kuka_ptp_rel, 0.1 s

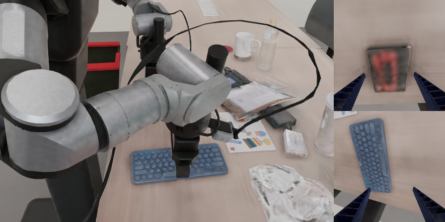R joints -28 -71 30 -117 -83 77 -49, 276 -227 124, 0 31 -95, 1 -95 -31, 86. L joints -33 63 -59 -126 51 80 22, 209 217 28, 0 0 -100, -2 -100 0, 102. Camera 233 -767 647, 2 82 -57, 100 -4 -1

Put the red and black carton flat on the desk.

R: GRIP(84.7)
L: PTP_REL {A1 0.05, A2 -0.24, A3 -0.14, A4 0.43, A5 -0.19, A6 -0.19, A7 0.16}
L: GRIP(102.5)
